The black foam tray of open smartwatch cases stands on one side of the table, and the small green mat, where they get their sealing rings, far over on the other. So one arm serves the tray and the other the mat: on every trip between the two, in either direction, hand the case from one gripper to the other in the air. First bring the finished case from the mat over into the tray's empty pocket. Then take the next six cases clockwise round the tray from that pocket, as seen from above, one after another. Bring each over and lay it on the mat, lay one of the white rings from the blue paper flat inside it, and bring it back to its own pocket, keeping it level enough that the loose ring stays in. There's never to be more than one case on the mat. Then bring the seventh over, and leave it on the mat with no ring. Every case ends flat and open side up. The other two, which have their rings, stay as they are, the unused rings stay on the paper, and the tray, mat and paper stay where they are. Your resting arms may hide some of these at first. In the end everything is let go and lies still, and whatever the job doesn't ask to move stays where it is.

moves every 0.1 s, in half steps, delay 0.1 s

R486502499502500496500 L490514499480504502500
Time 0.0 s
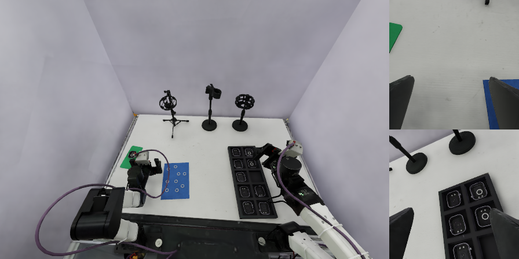C548 R575651352507522597590541484088 L434688363504523597600494498089

R474502498505498491500 L480528500460510504500
R435514492505486485500 L467534493430516505500
R409524491504476480500 L457528488412522506500
R388532487503464474500 L449520487402524509500
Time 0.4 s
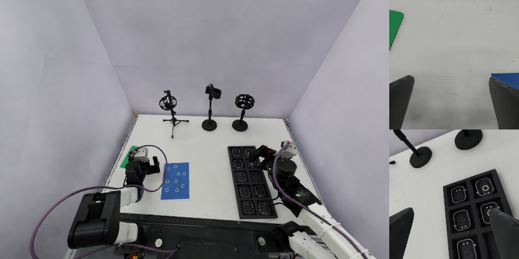C548 R566654350499522597593537493088 L429689366504542591600496497089

R382530485505458471500 L446522479398526510500
R382536483503454470500 L440526478392526508500
R378536482503450470500 L435524476392524508500
R377534480503448472500 L437522472394524506500
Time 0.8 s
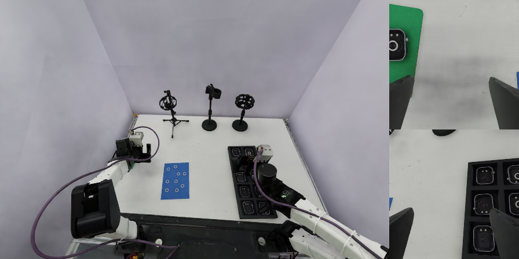C548 R547663346478528593596523515088 L418687373506575566600500491089

R373534478503446472500 L439518468398522506500
R373532478503446474500 L431512476406520507500
R372524480504446476500 L426508483412516506500
R370510486506450481500 L429516511438512508500
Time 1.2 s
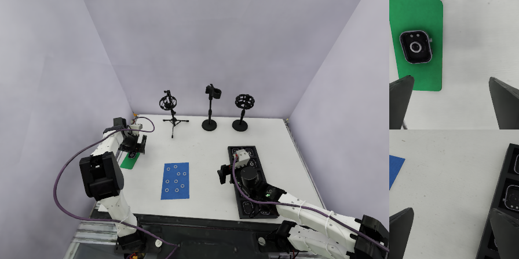C548 R529675341460540582591508540088 L407688381506594533598500482089

R368504490507454485500 L433524537461508508500
R381502491505462491500 L456532518474506504500
R393502492505470493500 L473532507482502502500
R415496496506480497500 L487526485484502500500
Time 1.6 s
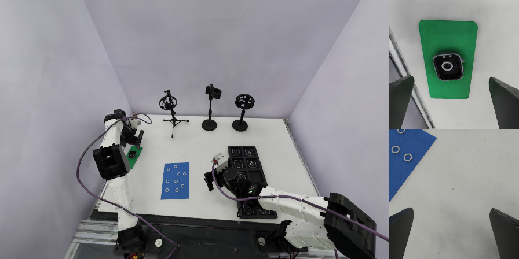C548 R513682338449547572582501558088 L399694390503598520598501480089

R428490499506484501500 L489516485490500499500
R450480503507490505500 L489508491494500499500
R466474505507494507500 L489508493
R474468506509496507500 L489508493
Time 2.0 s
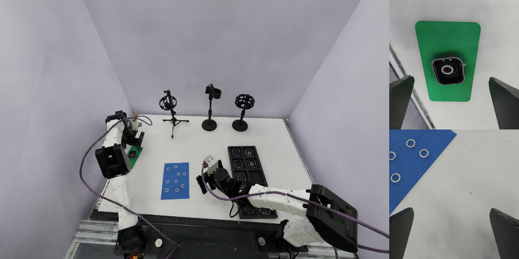C548 R507685337446550568579500562088 L399696389504598518598500480089

R476468506509496507500 L489508493
R476468506509496507500 L489504491
R476468506509498507500 L489500491
R478472506507498507500 L489498491
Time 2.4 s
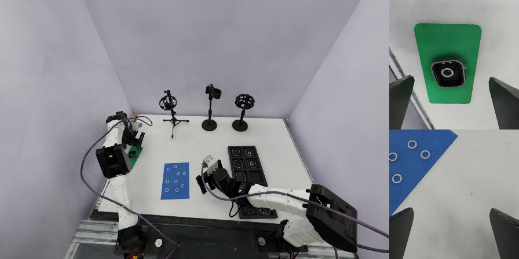C548 R506683337445548568578500563088 L399697389504598517598500480089

R486482505505500506500 L489498491
R496494504 L491498493
R502502502 L495500492
R504504502 L501502494
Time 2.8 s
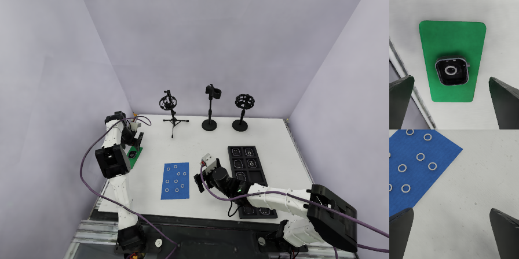C548 R503680338443545569577501563088 L397696389504599517598500480089

R504504502 L504502496
R504502502 L504502500
R504502502
R504502502
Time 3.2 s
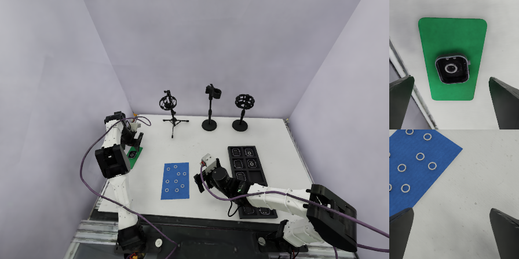C548 R504680338443545569577500563088 L397696388504599516598499480089

R504502500
R504502500
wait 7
L497510510506482501478
L492522521510466503478
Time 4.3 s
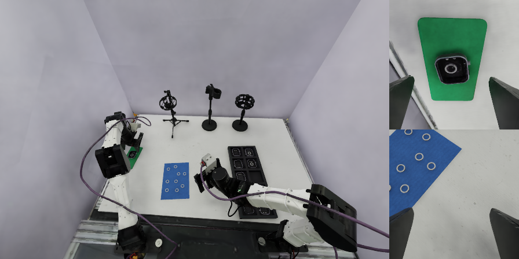C548 R504680338444545569578500563088 L397697388504599516598499480083

L493532513508466503483
L496528504504474504500
L496514500504484504500
L496500502504490504500
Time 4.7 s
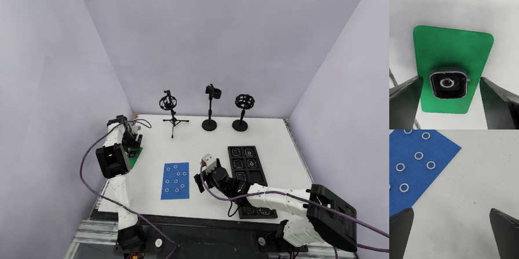C548 R504681338444546569578500563088 L398705388503599514600498491067

L494492503504494504500
L496492498504494504500
L496492498504496504500
L496492498504496504500
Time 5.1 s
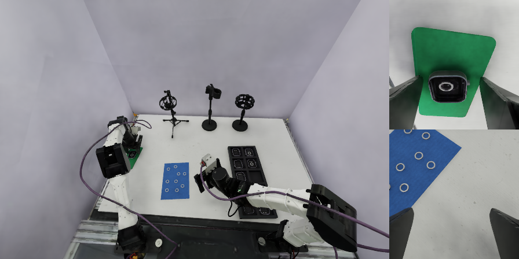C548 R504681338444546569578500563088 L398705388503599515600498492067

L496490498
L498490498
L498490498
L496490498
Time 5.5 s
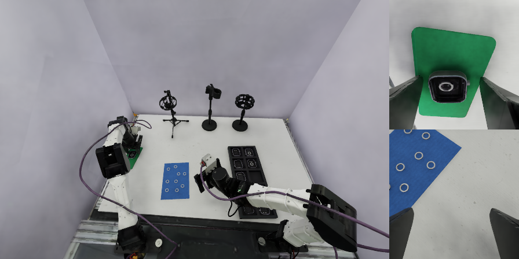C548 R504681338444546569578500563088 L398705388503599515600498493067

L498492498
L498492498
L498492498
L498492498
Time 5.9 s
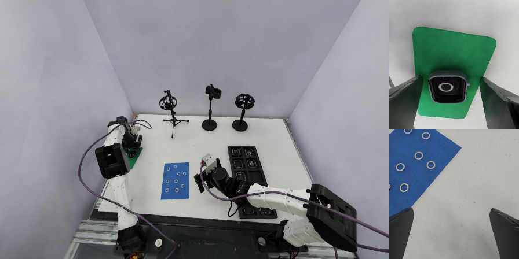C548 R504681338444546569578500563088 L398705388502599516600499494067

L500492498
L500492498
L500492498
L500492500
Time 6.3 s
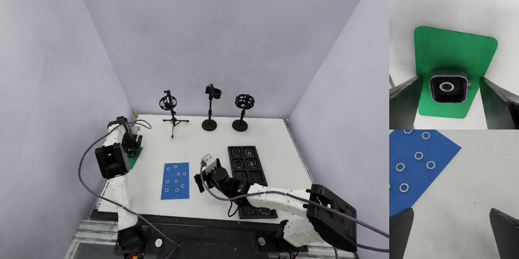C548 R504681338444545569578500563088 L397705388501599516600500494067

L502492500
L502492500
L500492500
L500494502
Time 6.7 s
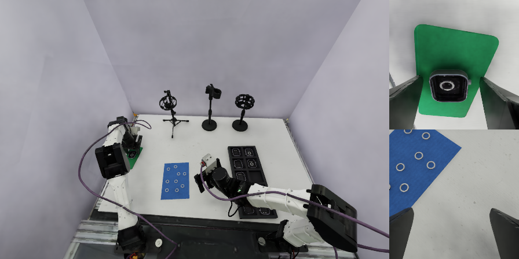C548 R504681338444545569578500563088 L397705387501599515600500494067

L500494504
L500498504
L500498504
L500498504
L500498504
L500498504
L500498504
L498498504500500500487
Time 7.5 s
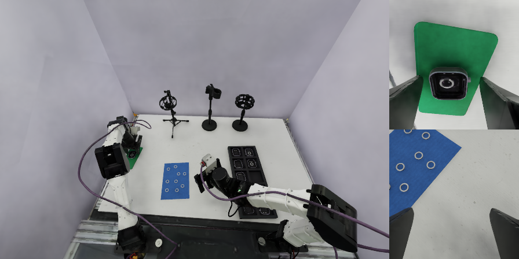C548 R504681338444546569578500563088 L397705387501599515600500494067

L496498504500500500487
L496500504500500500460
L500508498498500498460
L501514492496500498460
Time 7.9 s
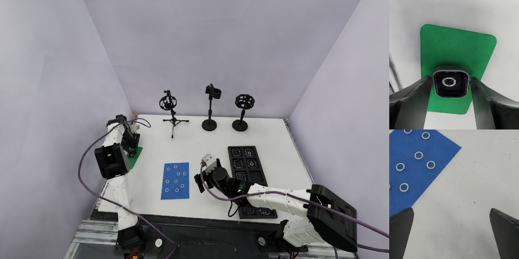C548 R504681338444546569578500563088 L397702389500598518600501494043

L501516492496500498460
L501516492496500496460
L501516492496500498460
L501486492
L503456490500500498490
L512436479502490500490
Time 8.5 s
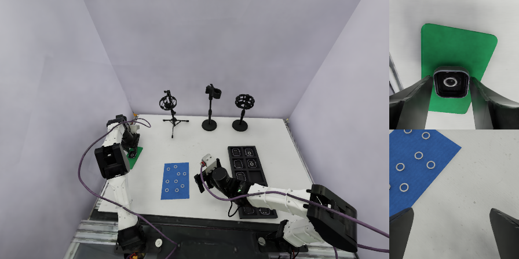C548 R504681338444546569578500563088 L397702388501599516600500494043

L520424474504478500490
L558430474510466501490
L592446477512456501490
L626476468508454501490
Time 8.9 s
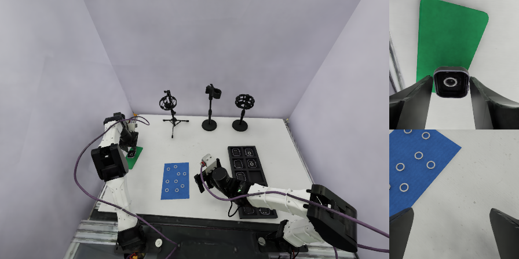C548 R504681338444546569578500563088 L402693382500599517600499506004

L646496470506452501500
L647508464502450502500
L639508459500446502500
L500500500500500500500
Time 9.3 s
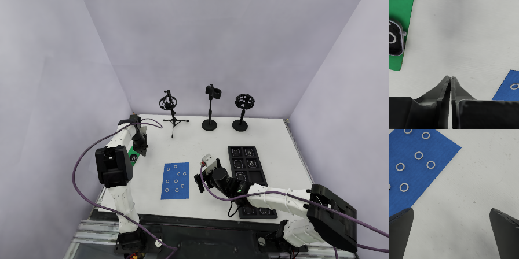C548 R504681338444546569578500563088 L427693373498599513597499523000

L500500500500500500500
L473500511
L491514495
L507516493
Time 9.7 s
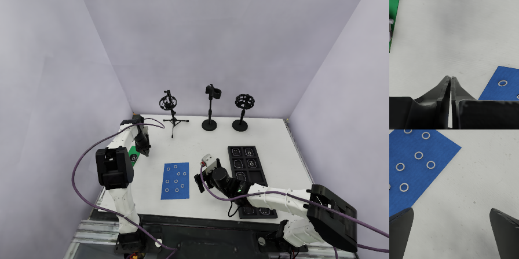C548 R504681338444546569578500563088 L426690374499599516597498524000

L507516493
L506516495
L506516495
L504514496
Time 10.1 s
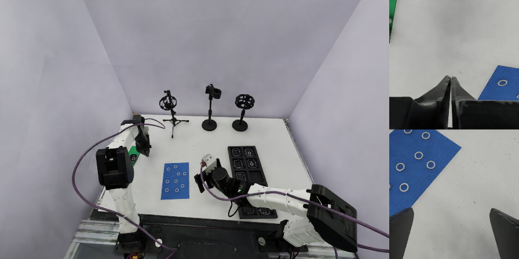C548 R504681338444546569578500563088 L427691374499599515597498523000

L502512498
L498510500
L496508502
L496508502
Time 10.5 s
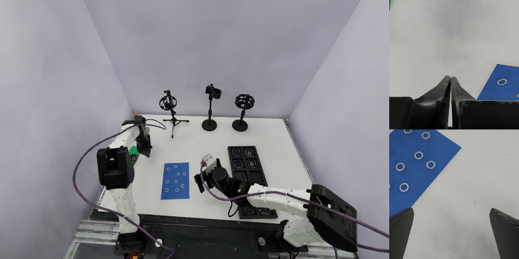C548 R504681338444546569578500563088 L428691373499599514597498523000

L480504502496516500540
L462500502494530501540
L431492509496544500540
L405480515498550500530
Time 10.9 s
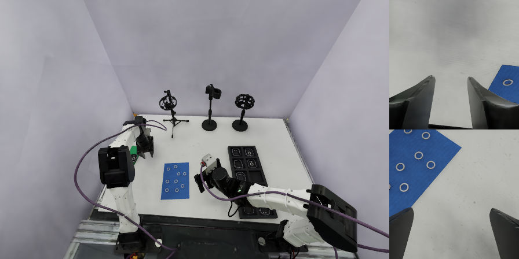C548 R504681338444546569578500563088 L425694373499599511599500513042

L382472531506544501526
L376474544510540501515
L398490542510528499500
L417506534508518497500
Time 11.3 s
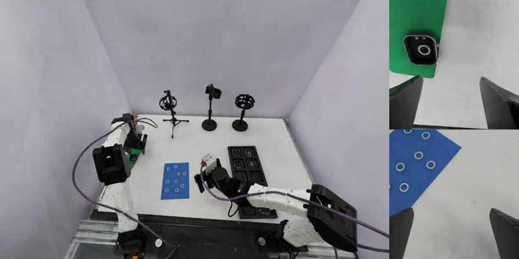C548 R504681338444546569578500563088 L406692380498599515600503497067

L452520521504508496500
L473524517503502494500
L489516515503500494500
L494510517505500493500
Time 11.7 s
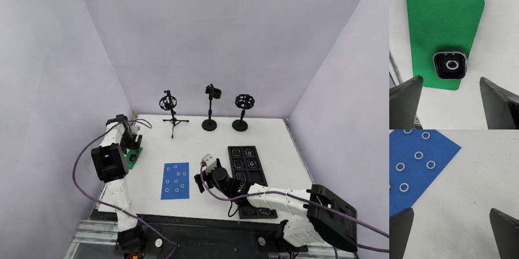C548 R504681338444546569578500563088 L401697381498599513600502495067

L494502519508500495500
L494498519510500495500
L494494519510500495500
L493494515508500495500
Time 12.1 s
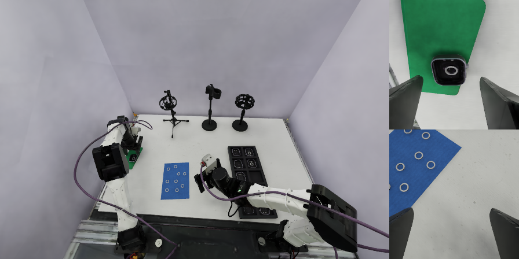C548 R504681338444546569578500563088 L401699381499599512600502495067

L493494513508500495500
L493494513508500495500
L495492513508500495500
L495492511508500495500
L495492511506500495500
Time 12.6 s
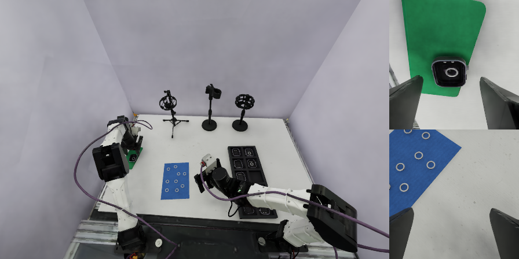C548 R504681338444546569578500563088 L401699382499599513600502495067

L493492511506500495500
L495492509
L497494506
hold
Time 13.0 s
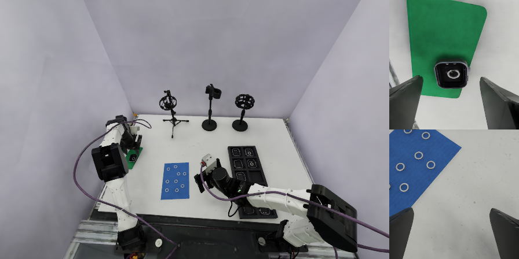C548 R504681338444546569578500563088 L400698383501599515600500495067

hold
hold
hold
hold
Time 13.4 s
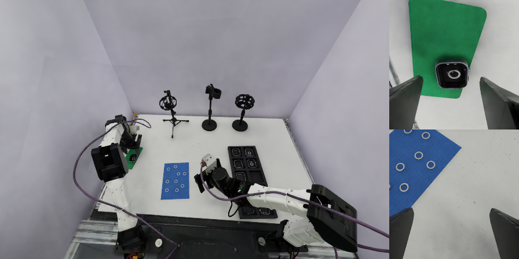C548 R504681338444546569578500563088 L400698383501599516600500495067

hold
L500512482488492501495
L499522466476482500495
L498530476476486502500
L497534488480490502500
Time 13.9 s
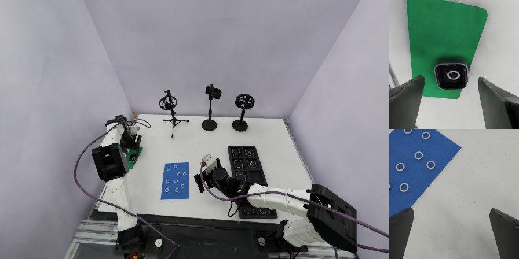C548 R504681338444546569578500563088 L400700383502599511600499497063

L497528492486494503500
L497518494492496505500
L499508490494496505500
L499504488494496505500
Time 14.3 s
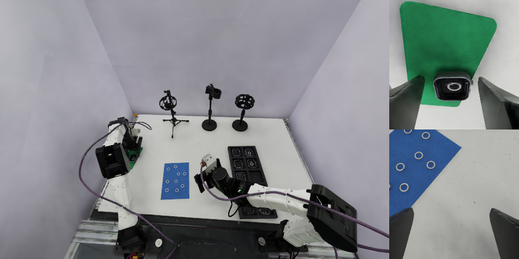C548 R504681338444546569578500563088 L399705383502600508600498498063

L501504488494496505500
L501504488494496505500
L501504488494496505500
L501502488494496505500
L501502488494496505500
L501504488494496503500
L501502490
L501500492
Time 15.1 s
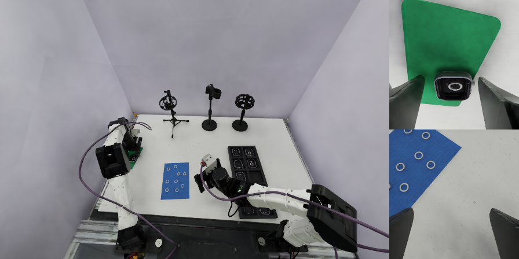C548 R504681338444546569578500563088 L399705382500600506600500500063

L501500494
L502500496
L502498496
hold
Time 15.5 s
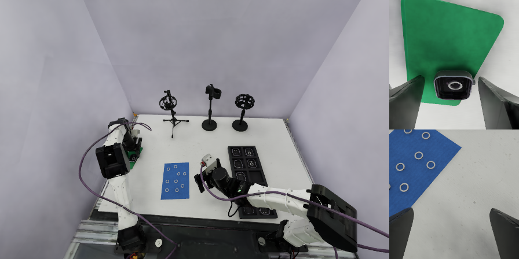C548 R504681338444546569578500563088 L399705381500600505600500501063

hold
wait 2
L502498502502500500491
L506496501502500502491
L504496502502500502460
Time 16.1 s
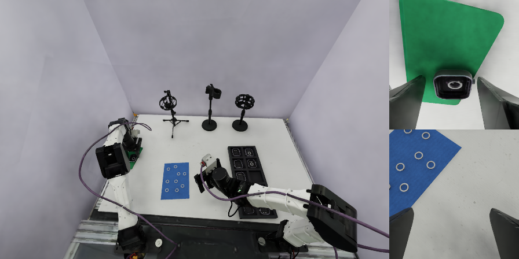C548 R504681338444546569578500563088 L399706381500600504600500501055

L504494504502500500460
L502494504502500502460
L503494506502500502460
L502494504502500502460
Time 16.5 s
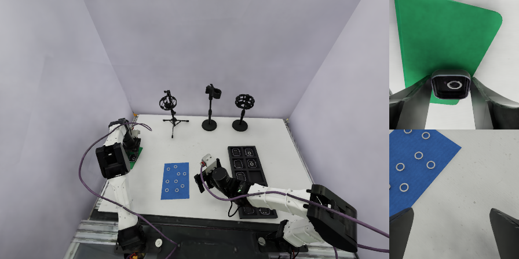C548 R504681338444546569578500563088 L399706381501600504600499501043

L503494506502500500460
L502466502504500502490
L504436500506500501490
L514418495508490501490
L523402490510482503490
L560410492516470504490
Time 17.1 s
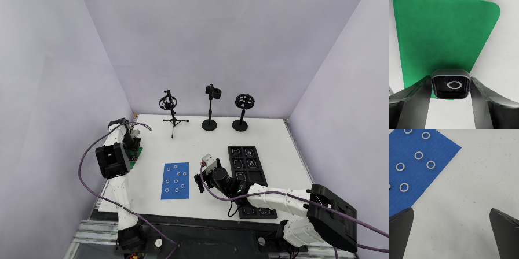C548 R504681338444546569578500563088 L401701379501600504600499504043

L593432489516462502490
L626466476510458501490
L639486481508456499490
L639496479506454499490
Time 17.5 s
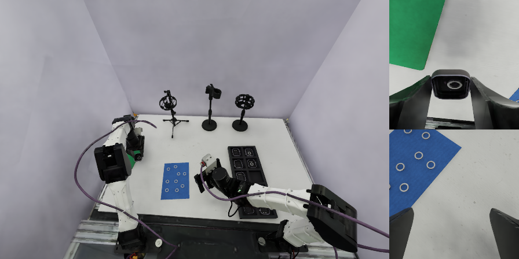C548 R504681338444546569578500563088 L418694372499600504598500518043

L634494475506450499490
L630484477508448501490
L632476477510448503490
R500500500491500493475 L633470479510448503490
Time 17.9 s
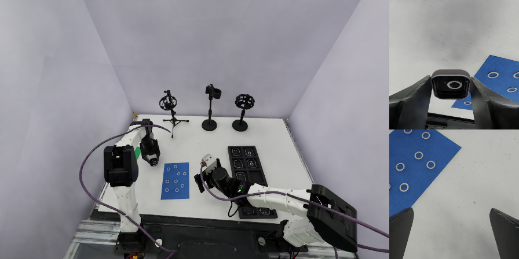C548 R504681338444546569578500563088 L440695365498600500593502536043

R498502500482500484475 L634470475508448503490
R498500500483498486482 L632472471506450503490
R494498501487498491500 L629476466504450504490
R504516496489500491500 L629476462502454504490
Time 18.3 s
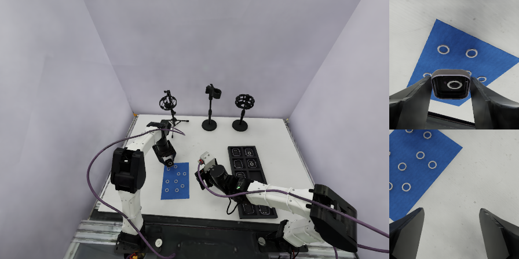C548 R503678338445549567577500564063 L463692361497600503585501552043

R506522495489500491500 L627476458502458504490
R504516500491502495500 L621474462502466502490
R500510502494502497500 L620472472506472501490
R498506504 L601472480508482499490
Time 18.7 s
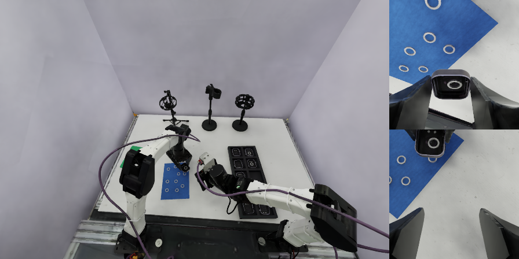C548 R504680337446554565577499564063 L484690353495600502578502563043

R496502504 L582484480506490499490
R498500504 L550498477502498502490
L532502479500502504490
L515502491
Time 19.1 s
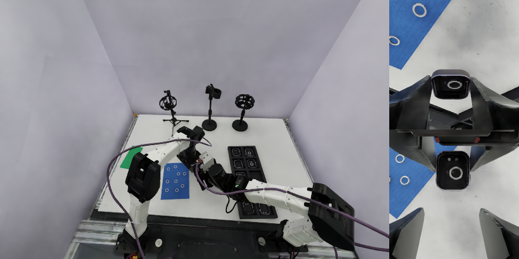C548 R504681337447555565577500563063 L496687348497600505577499563043

L504502498
L496502502
L494502505
L494502505
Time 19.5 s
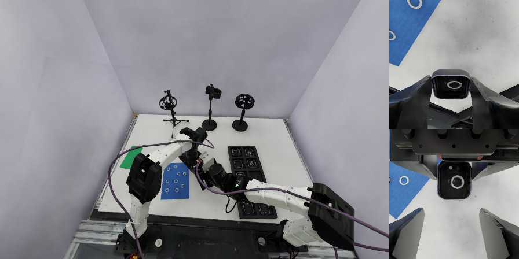C548 R504681337447555565577500563063 L497687347497600505578500563043

L494502505
L496502504
L496502504
L499502506
L501502506
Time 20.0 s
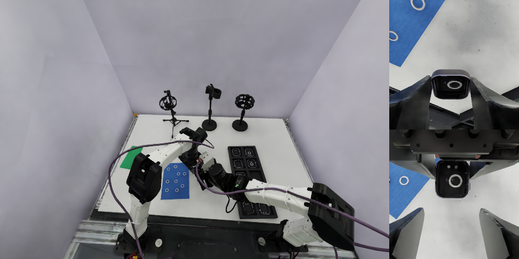C548 R504681337447555565577500563063 L496687347495600505578501563043

L502502504
hold
hold
hold
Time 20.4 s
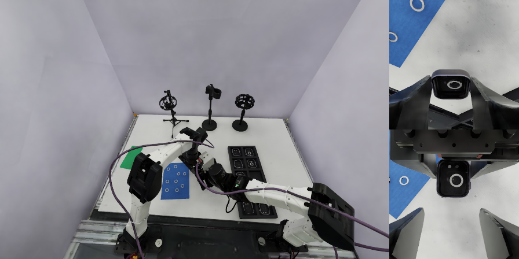C548 R504681337447555565577500563063 L496688348495600505578501563043

hold
R489500509502498502500
R478500520502496504500
R475502529
R475502535
R481500530504498502500
R482498526
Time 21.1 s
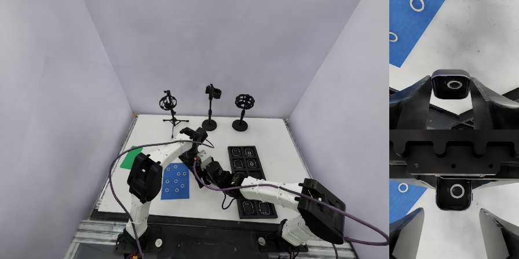C548 R501683342447555564577501563063 L496688348495600505578501563043

R488496519
R491496515504500500500
R495494511
R497494506
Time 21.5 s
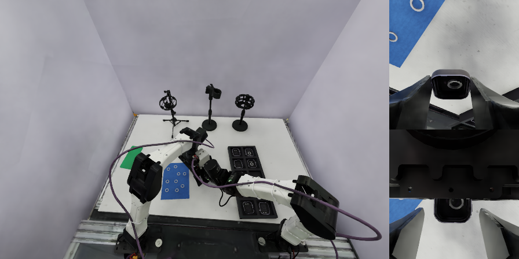C548 R499684343446555564577501564063 L496688348495600505578501563043

R499494506
R500494504
R500494504
R500496504
R500496504
